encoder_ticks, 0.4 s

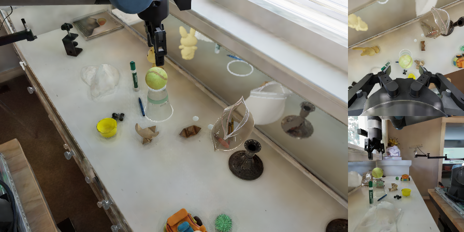R joints -189 -83 94 -101 -90 11, 551 50 221, 0 0 -100, -34 -94 0, 85. Camera 235 -464 629, 40 55 -74, 81 -59 0
-100,1104,3119,896,1023,2177,85

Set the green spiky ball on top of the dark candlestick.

-176,1119,3141,859,1023,2102,85
